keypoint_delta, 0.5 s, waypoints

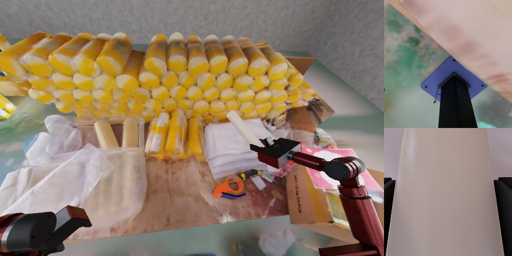R 345 538 329, -39 63 67, 86 0 51, 50. L -368 619 -6, 1 100 0, 69 -1 72, 78. Camera 740, 5 79 61, 100 -6 0

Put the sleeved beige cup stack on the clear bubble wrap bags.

R497506507513510498493510487 L500500500497500497503500503
